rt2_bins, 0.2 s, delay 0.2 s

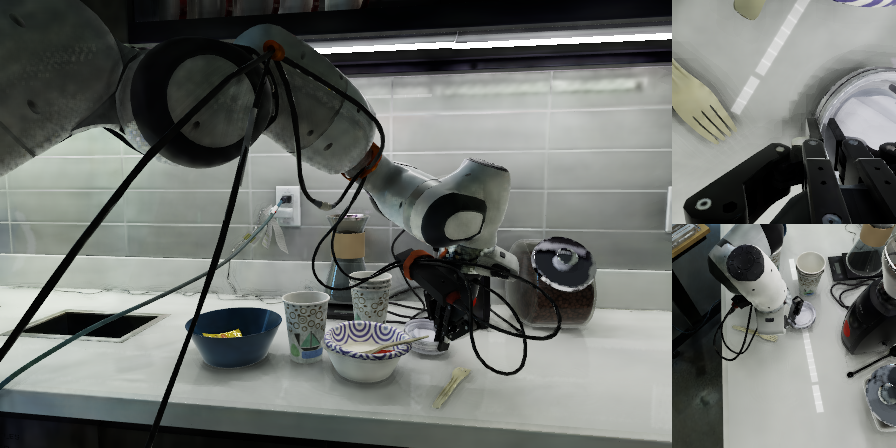R 782 102 28, 6 30 -95, 10 95 31, 10. Camera 213 -422 324, 54 84 -10, 84 -54 0

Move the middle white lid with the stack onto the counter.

0 128 128 128 128 128 128 254
